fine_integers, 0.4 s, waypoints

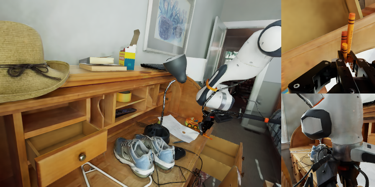R 406 -461 218, 9 -3 -100, 47 88 1, 15. Camera 354 465 669, 50 -82 -27, -83 -54 11
40563,-46144,21850,7452,29549,-149,1525

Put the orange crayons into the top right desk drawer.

30294,-46879,18850,7207,29727,-274,10
